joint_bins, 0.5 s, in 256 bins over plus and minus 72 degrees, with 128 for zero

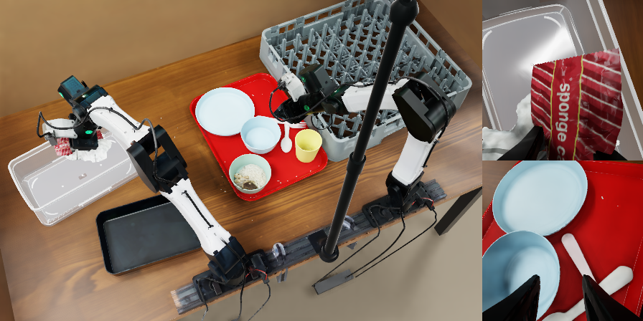R joints 20 93 49 -2 -12 4, 377 -71 103, 55 44 -71, 42 -88 -22, 33. L joints 23 136 125 -59 -23 -56, 482 513 129, 17 48 -86, 98 -14 11, 27. Camera -374 388 1282, 47 -20 -86, -41 -91 0

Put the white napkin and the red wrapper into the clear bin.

128 128 128 128 128 128 85 130 139 130 130 129 128 176
